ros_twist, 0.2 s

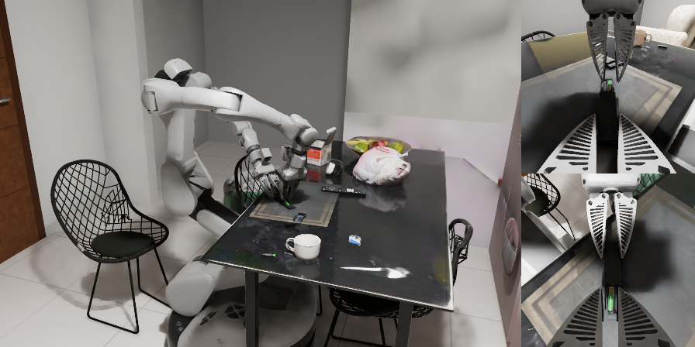R 439 73 52, -28 25 -93, 67 74 0, 24. L 374 139 20, 61 -55 -57, -67 -75 0, 35. Camera 962 -1668 813, -32 88 -34, 94 34 0

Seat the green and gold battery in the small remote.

right_twist: {linear: {x: -0.033, y: 0.031, z: 0.002}, angular: {x: -0.62, y: -0.65, z: 0.00}}
right_gripper: {position: 0.026}
left_twist: {linear: {x: 0.000, y: 0.000, z: 0.000}, angular: {x: 0.00, y: 0.00, z: 0.00}}
left_gripper: {position: 0.028}
